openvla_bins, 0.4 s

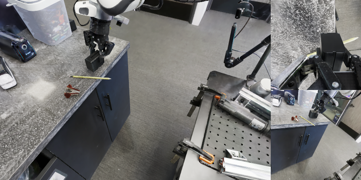R -162 -138 682, -23 74 64, 82 50 -27, 39. Camera 535, 0 -62 -79

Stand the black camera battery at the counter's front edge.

131 131 142 128 123 122 0
